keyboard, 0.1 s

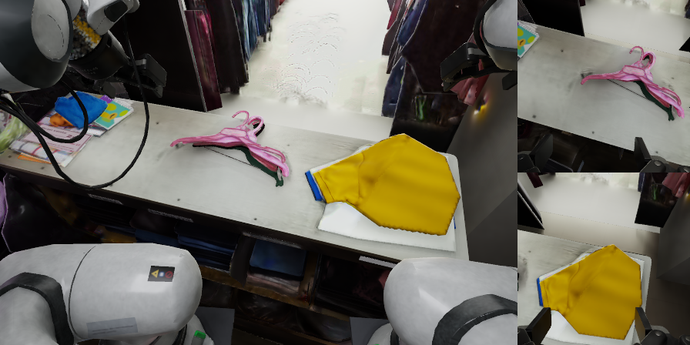R 353 311 438, 7 87 49, 100 -3 -8, 90. L -246 335 481, 5 89 46, 100 -3 -6, 89. Camera 1259, -3 77 64, 100 4 0

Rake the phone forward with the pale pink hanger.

L> a1 f4 w4 k1 q2 l2
